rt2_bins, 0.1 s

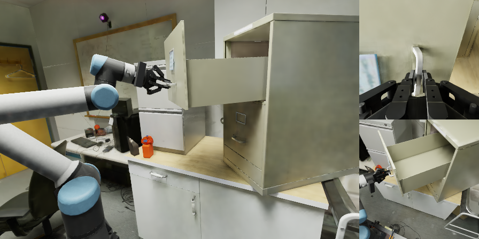R 409 -76 538, 84 -45 -31, -27 15 -95, 12. Camera -228 -553 563, 81 53 -23, 54 -84 -6

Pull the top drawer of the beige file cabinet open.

0 128 128 128 128 128 128 255
